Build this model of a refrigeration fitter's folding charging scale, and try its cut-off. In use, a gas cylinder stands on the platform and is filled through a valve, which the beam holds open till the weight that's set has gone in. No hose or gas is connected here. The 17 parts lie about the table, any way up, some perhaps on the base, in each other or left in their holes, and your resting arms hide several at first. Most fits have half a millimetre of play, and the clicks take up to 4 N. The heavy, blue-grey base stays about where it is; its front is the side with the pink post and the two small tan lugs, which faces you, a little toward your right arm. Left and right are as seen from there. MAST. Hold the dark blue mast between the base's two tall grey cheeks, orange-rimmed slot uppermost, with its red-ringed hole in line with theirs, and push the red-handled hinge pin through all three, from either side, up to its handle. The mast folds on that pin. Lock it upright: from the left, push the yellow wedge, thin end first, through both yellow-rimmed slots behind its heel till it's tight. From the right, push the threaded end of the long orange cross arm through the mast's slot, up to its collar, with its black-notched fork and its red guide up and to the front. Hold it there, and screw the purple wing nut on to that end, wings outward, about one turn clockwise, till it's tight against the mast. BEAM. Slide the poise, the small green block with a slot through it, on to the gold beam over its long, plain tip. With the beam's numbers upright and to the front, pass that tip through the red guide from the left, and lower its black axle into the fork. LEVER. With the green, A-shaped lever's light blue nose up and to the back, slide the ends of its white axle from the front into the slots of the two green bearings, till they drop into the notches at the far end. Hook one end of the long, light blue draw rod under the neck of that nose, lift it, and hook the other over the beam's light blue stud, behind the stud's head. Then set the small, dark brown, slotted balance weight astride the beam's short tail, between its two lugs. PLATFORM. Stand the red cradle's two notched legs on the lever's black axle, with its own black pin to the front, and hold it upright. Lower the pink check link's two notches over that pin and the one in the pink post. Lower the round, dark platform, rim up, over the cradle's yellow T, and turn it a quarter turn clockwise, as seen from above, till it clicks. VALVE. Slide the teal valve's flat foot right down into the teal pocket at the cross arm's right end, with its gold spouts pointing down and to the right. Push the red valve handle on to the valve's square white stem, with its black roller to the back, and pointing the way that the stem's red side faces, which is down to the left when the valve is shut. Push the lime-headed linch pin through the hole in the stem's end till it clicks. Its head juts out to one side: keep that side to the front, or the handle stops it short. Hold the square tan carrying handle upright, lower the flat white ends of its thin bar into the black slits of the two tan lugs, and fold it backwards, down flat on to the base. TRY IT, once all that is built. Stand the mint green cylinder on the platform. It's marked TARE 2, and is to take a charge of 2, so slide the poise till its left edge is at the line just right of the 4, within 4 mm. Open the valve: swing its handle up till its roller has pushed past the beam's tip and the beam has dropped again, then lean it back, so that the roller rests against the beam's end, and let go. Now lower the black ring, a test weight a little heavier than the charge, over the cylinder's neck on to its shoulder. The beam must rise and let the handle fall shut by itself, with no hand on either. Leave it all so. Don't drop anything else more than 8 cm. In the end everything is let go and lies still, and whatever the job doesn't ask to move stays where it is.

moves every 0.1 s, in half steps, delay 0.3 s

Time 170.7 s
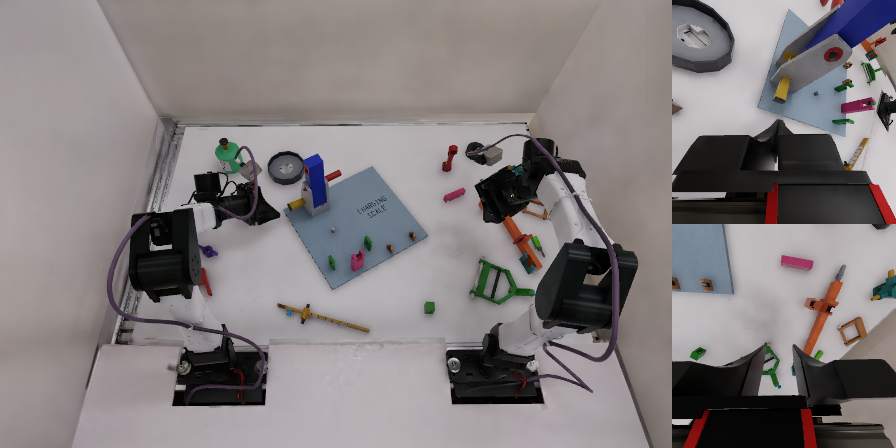C560 R598706375476590538584499555042 L464723387578543545562452438002

R576534502479526492500
R569534503480524494500
R558532500482520495500
R540532498486516497500
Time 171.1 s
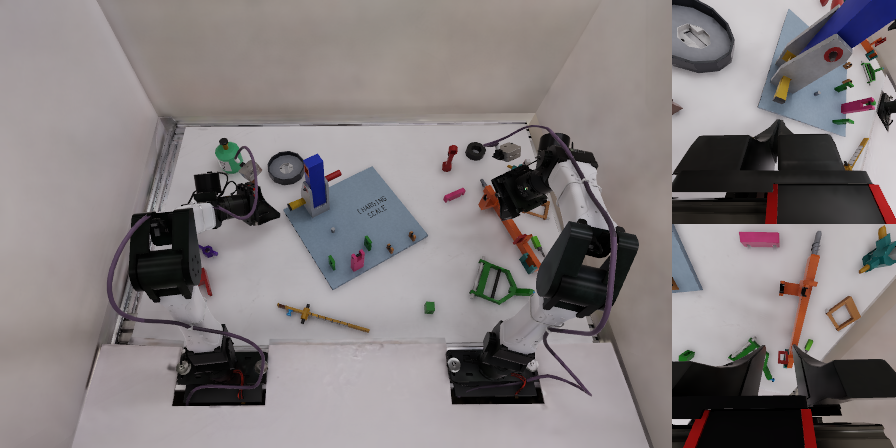C560 R611709377485593533590499543042 L464723387578543545562452438002

R524534496487512498500
R514536495489508500500
R511538495489508502500
R511542495489508502500
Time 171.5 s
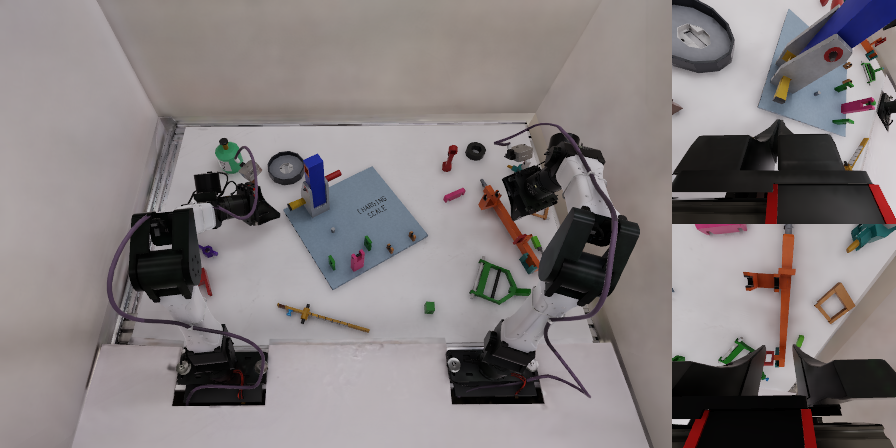C560 R618713378490595529593499536042 L464723387578543545562452438002

R510542493489508502500
R509542492489508502500
R507536493490506501500
R507528493490506501500
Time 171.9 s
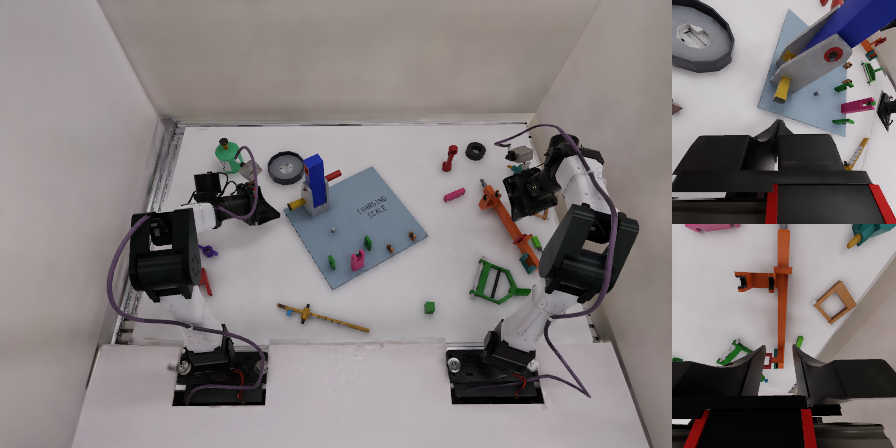C560 R619715379491596528594499535042 L464723387578543545562452438002

R507524493492506500500
R506522492490506501500
R506522492491506503500
R506522492491506503500
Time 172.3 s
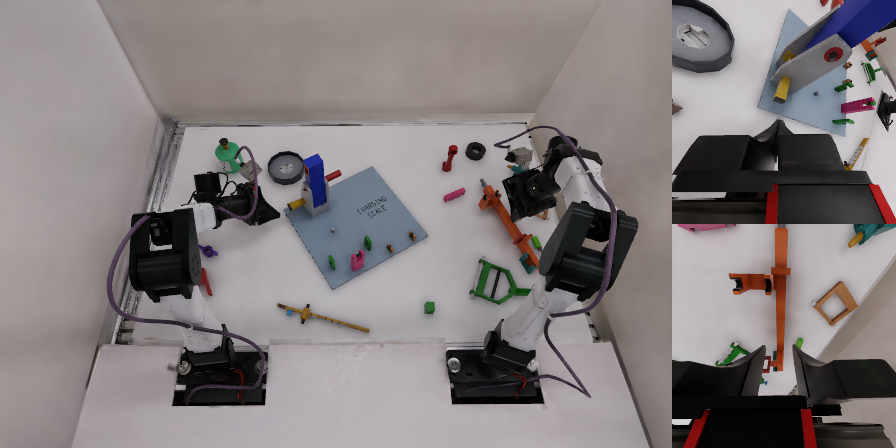C560 R620716379491596528594499534042 L464723387578543545562452438002

R506522492491506503500
R504522493491504503500
R502520493493504501500
R502512493494502500500
R502502496
hold
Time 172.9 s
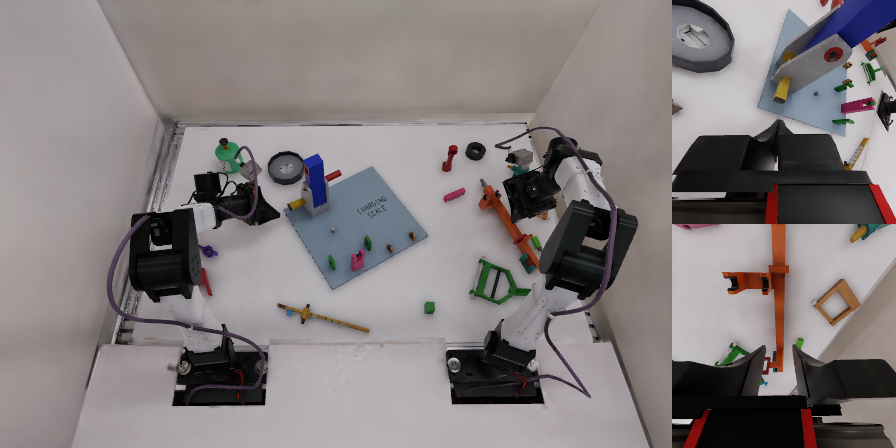C560 R620719379490596525595501533042 L464723387578543545562452438002

hold
hold
R498518507501502499500
R498532516
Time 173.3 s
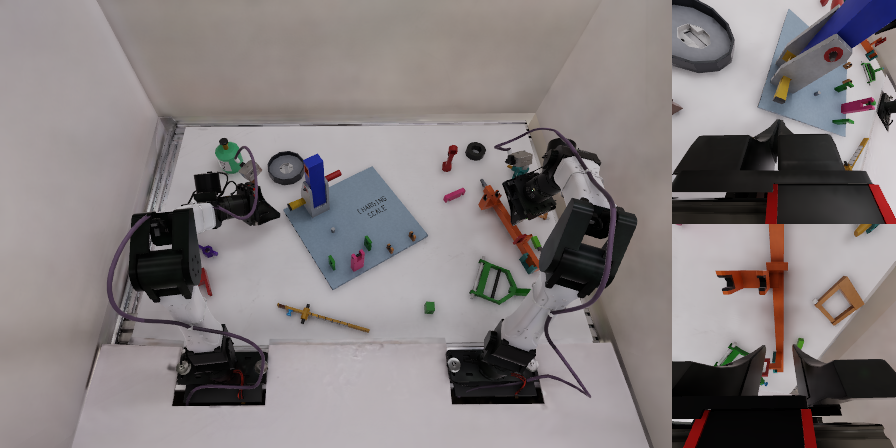C560 R621719379491596525595500532042 L464723387578543545562452438002

R499534517503502497500
R499536517
R498532516
R497522514
R495522515
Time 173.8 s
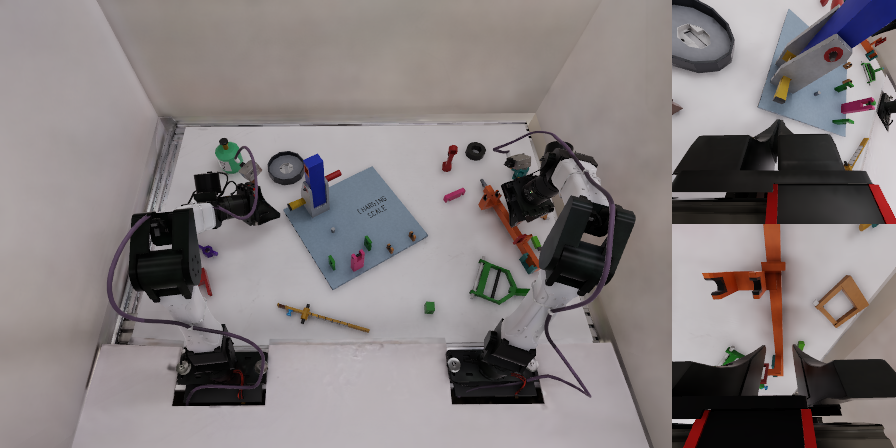C560 R621723379492597524595500530042 L464723387578543545562452438002

R494522514
R494518514
R493520513501498501500
R491520514
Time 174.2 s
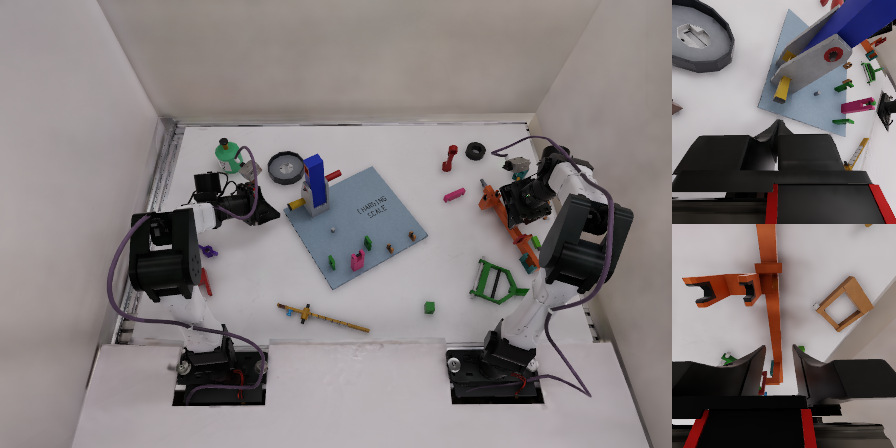C560 R622727380493597525596499529042 L464723387578543545562452438002

R491516511
R490516510
R487516507500496500500
R487514507
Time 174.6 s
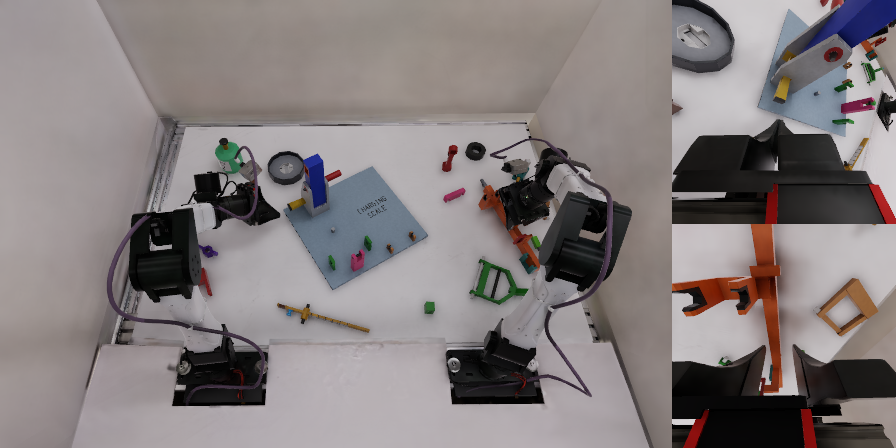C560 R622729380493597525596500529042 L464723387578543545562452438002

R488510508
R490506507
R491504508
R491502508
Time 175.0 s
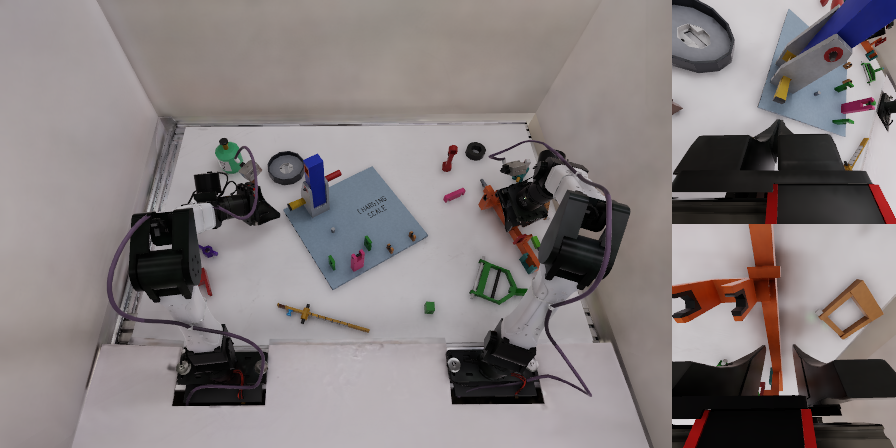C560 R621731380492597524596500529042 L464723387578543545562452438002

R490502507
R491502505
R494502503
hold
hold
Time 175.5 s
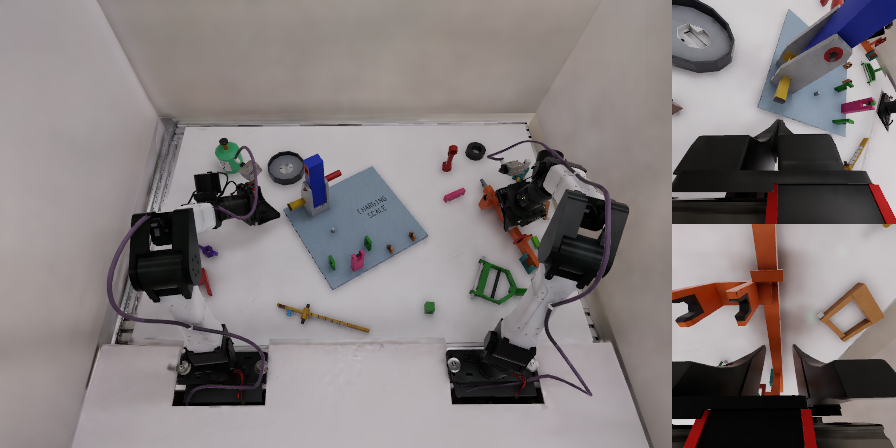C560 R621731381492597524595500530042 L464723387578543545562452438002

hold
R500502500500500500460
R500500500500500500460
R500500500500500500473
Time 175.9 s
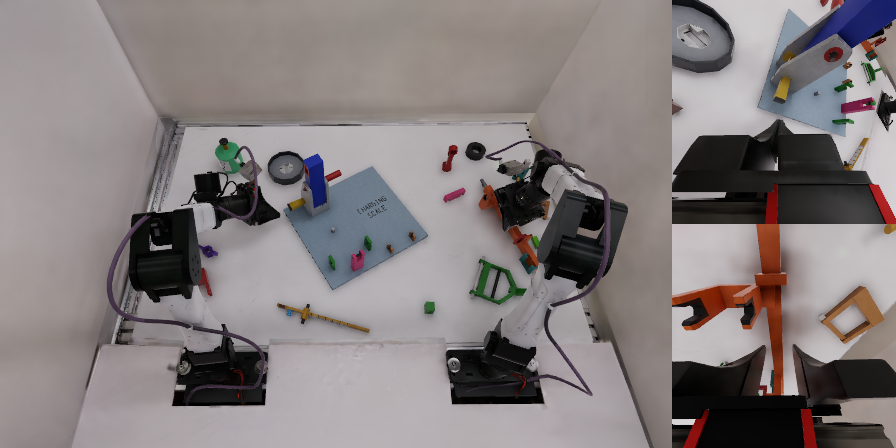C560 R620731381492597525595500530042 L464723387578543545562452438002

R500500500500500500485
R500500500500500500485
R500500500500500500485
hold
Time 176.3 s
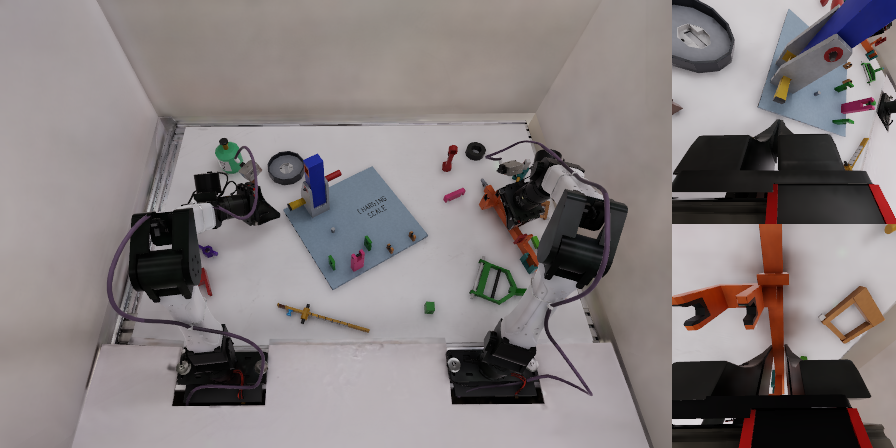C560 R620731381492597525595500531016 L464723387578543545562452438002

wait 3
R499472496
R497444491499500501490
R481422504506492500490
R467400517517486498490
R457390533527482497490
R445382538537476495490
R439380541543474496490
R441392539543474496490
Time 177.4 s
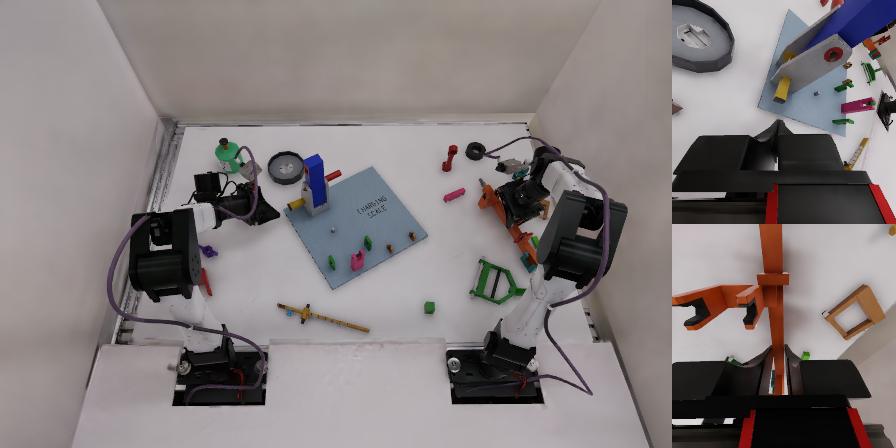C560 R618728381491597523594501533016 L464723387578543545562452438002

R435400536544472497490
R431408529544472497490
R434412526542472498490
R430406525545472499490
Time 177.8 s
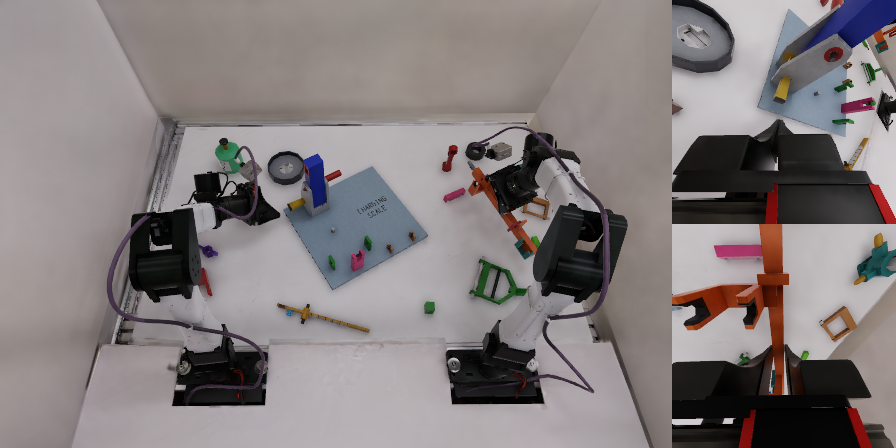C560 R608714385490592537590492543016 L464723387578543545562452438002

R427402525548470499490
R427406522547472500490
R425404516547470500490
R423402515548470501490
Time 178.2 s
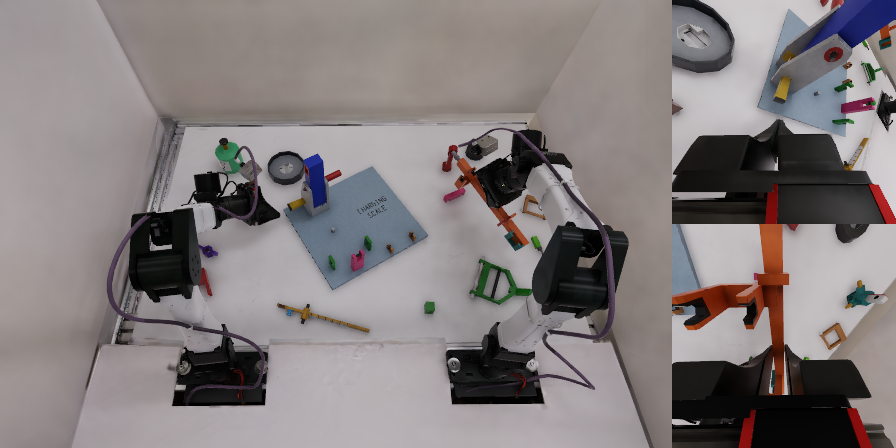C560 R599708386487588546585486551016 L464723387578543545562452438002

R428404511548470501490
R426402506549470503490
R423398503551470504490
R428402502549470506490
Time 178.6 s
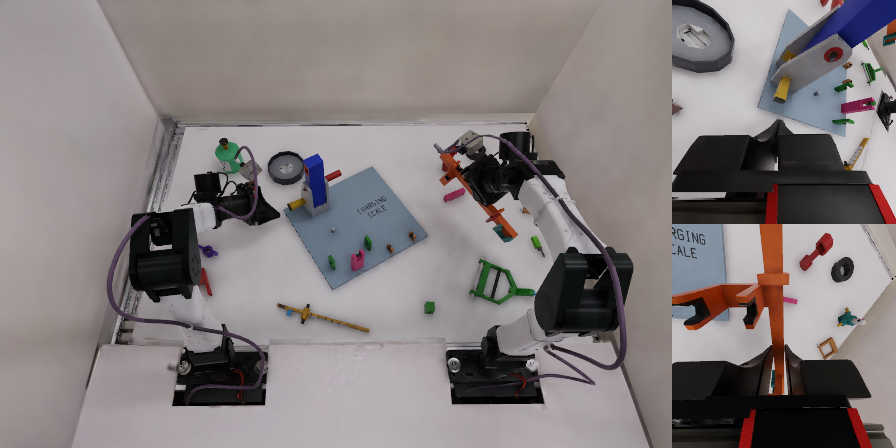C560 R586699385480580557577477560016 L464723387578543545562452438002

R425398499549470506490
R425396496552468506490
R432402498549470506490
R429400498551468507490
